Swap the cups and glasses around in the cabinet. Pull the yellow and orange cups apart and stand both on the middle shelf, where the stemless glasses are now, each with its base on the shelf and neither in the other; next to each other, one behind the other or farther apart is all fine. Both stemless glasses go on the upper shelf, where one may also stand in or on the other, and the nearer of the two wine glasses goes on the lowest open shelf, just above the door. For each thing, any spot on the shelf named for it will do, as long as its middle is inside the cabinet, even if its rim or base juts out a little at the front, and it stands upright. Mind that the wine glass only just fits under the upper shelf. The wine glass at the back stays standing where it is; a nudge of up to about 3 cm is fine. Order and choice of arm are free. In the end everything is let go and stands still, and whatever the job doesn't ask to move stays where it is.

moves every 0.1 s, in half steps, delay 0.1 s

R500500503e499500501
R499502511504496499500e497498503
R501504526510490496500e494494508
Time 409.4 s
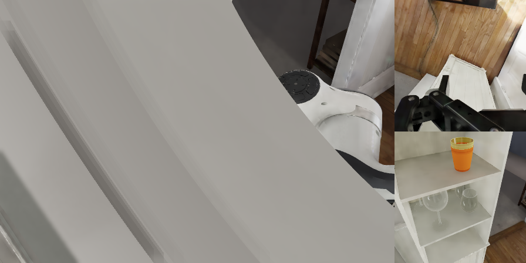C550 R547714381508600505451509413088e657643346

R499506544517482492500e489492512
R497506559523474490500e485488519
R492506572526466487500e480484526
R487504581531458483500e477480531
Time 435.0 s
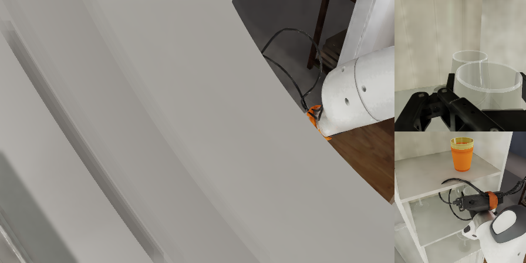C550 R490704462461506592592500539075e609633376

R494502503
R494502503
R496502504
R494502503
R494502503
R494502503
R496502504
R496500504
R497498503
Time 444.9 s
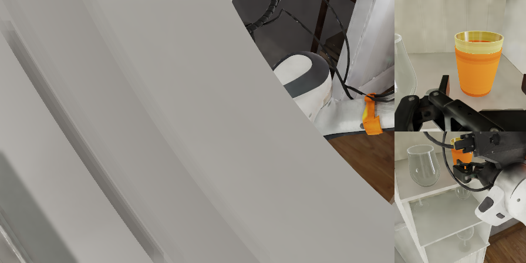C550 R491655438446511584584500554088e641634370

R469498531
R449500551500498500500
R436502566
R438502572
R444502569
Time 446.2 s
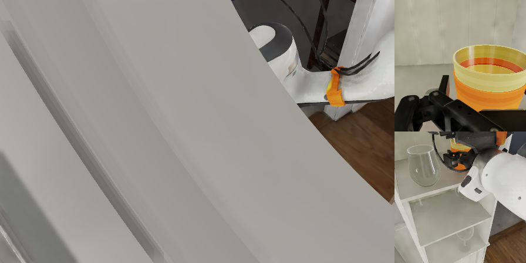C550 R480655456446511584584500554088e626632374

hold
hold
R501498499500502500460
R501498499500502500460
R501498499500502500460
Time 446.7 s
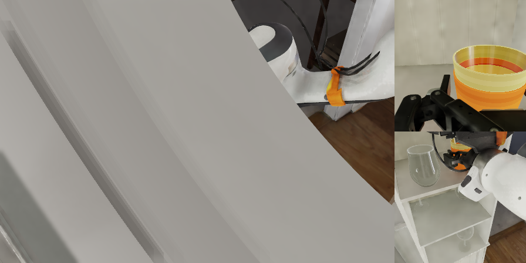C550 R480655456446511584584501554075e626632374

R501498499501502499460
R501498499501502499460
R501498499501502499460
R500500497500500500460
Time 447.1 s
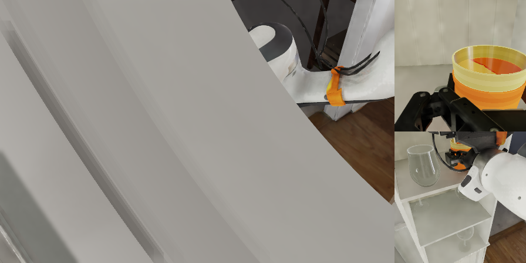C550 R480655456446510584584501554073e626632374

hold
hold
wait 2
R503490492
R508478488
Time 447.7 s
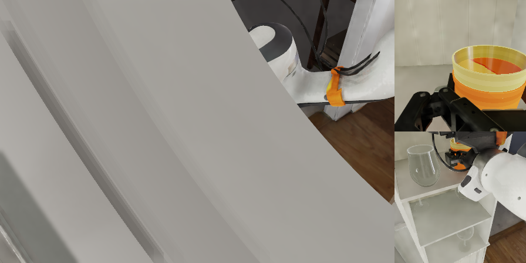C550 R480655456446510584584501554073e626632374

R511470485
R516464482
R516472488
R515482492
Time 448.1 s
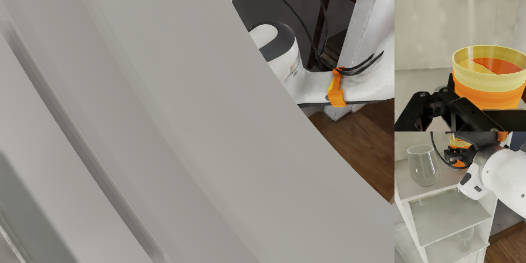C550 R480652454446510584584501554073e627632373

R513492496
R510496499
R509498498
R509498498
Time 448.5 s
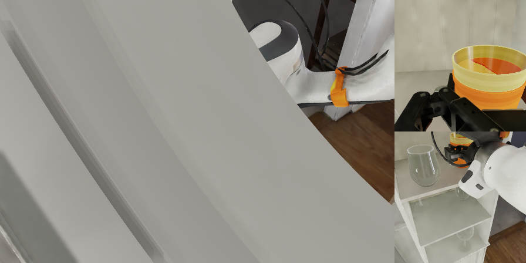C550 R481650454446510584584501554073e628632373

R507498499
R506500497
R504502499
R503504497
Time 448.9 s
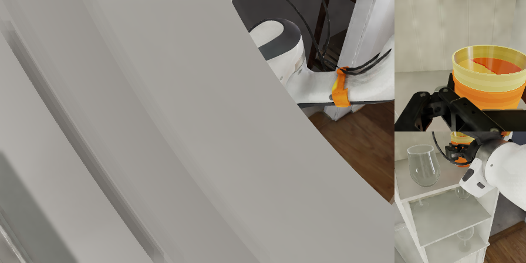C550 R481649453446510584584501554073e629632373

R501506499
R501504499
hold
hold
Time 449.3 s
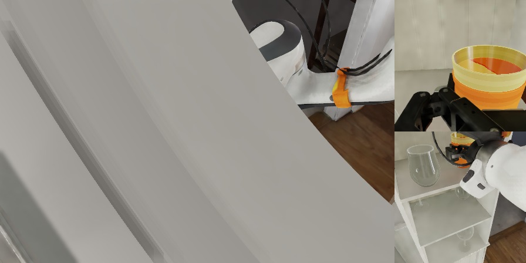C550 R482650453446511584584500554073e629632373

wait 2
R518500484500502500490
R537500467
R559500437
R577498415501502499490
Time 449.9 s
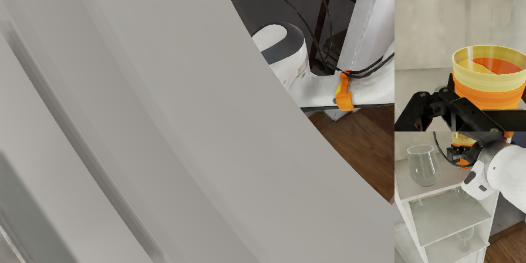C550 R484650450447511584585501553073e634632372

R586498398
R588500391
R568520393500496500490
R548540398500490500490
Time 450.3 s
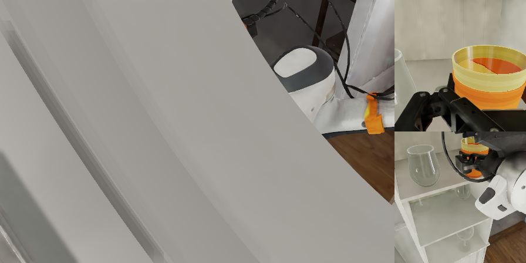C550 R495650434447511584585501553073e645635369

R506580408500478500490
R470610416500468500490
R441632429500464503490
R427642437500464503490
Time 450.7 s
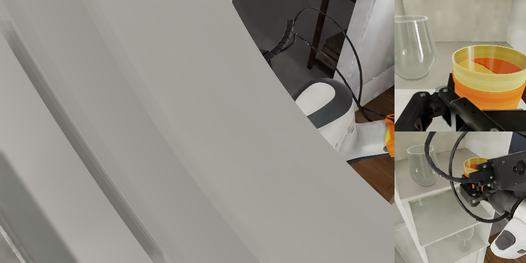C550 R496661422440511579579499561073e651636368

R418648445498464504490
R414652446497462503490
R406650455494464503490
R403648464493466501490
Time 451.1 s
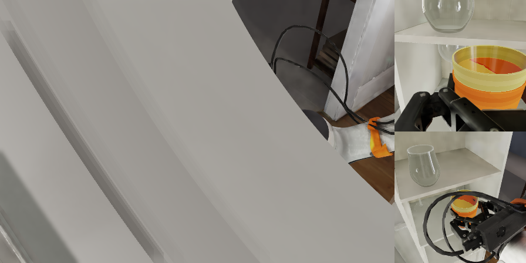C550 R487683413427509568568498573073e642634369

R392630487493472501490
R382616507494478500490
R371590533496486501490
R363574548496488501490
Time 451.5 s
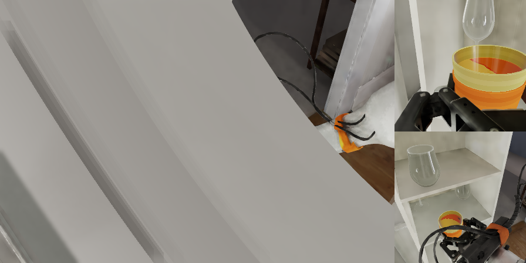C550 R474703411419510558558498582073e623632372

R364566558496490501490
R368564565496492501490
R393568561494496500490
R419570557
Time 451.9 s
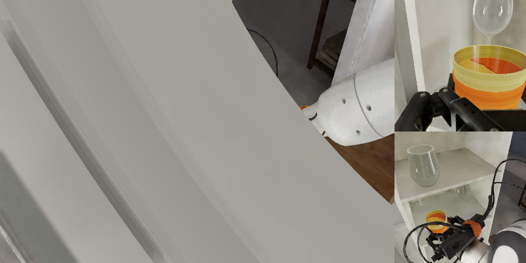C550 R459710418418509556556499583073e606634374

R445556541
R464536529
R476518521
R482510516
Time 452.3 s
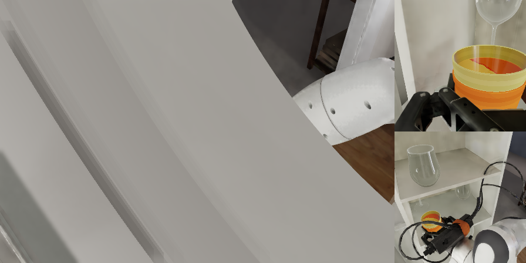C550 R454716421418510556556499583073e597636375

R486508515
R489510515
R492512510
R494510503
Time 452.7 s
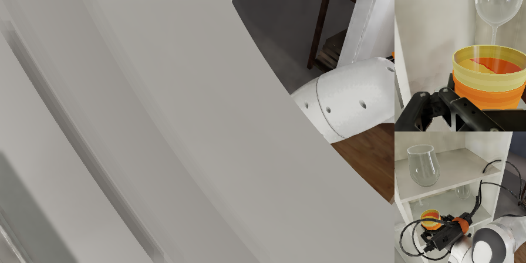C550 R452716423417510555555500583073e595636375

R496506498
R500506497
R502506496
R503506497
